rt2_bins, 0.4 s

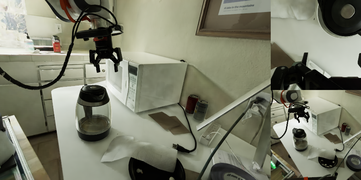R 428 -40 280, 5 -18 -98, -41 89 -18, 88. Camera 46 -537 444, 71 60 -36, 67 -74 9

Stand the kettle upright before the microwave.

0 108 146 126 142 139 209 0
